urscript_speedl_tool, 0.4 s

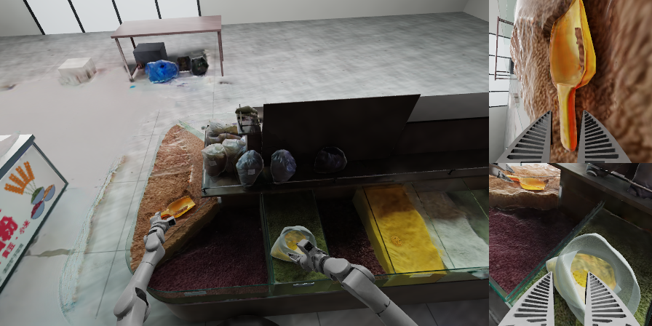R 199 1113 517, -34 73 59, 74 -17 65, 54. L -544 1279 814, -26 61 75, 31 79 -53, 47. Camera 1379, -2 71 70, 100 3 0

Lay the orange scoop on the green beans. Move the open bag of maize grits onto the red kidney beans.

speedl(in_tool([0.001, -0.001, 0.113, 0.01, -0.01, -0.03]), a=5) # right
rq_move(139) # right
speedl(in_tool([0.005, -0.001, 0.062, -0.01, 0.01, -0.02]), a=5) # left
rq_move(164) # left
